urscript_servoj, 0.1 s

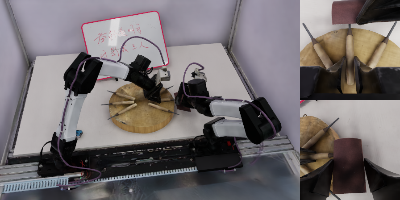R joints 24 43 7 8 16 30, 249 -225 73, 89 9 -45, -7 -94 -33, 66. L joints -48 119 81 -12 34 33, 276 -118 64, -6 -77 -64, -100 7 1, 15. Camera -739 62 1041, 72 -10 -69, -13 -99 0
servoj([0.4224, 0.7503, 0.1292, 0.1321, 0.2839, 0.5297]) # right
rq_move(56) # right
servoj([-0.8376, 2.0777, 1.4159, -0.2127, 0.5871, 0.5765]) # left
rq_move(210) # left

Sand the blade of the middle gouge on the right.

servoj([0.3314, 1.0493, 0.1397, 0.5935, 0.1915, 0.4239]) # right
rq_move(116) # right
servoj([-0.8416, 2.1005, 1.3921, -0.2571, 0.5714, 0.5728]) # left
rq_move(255) # left
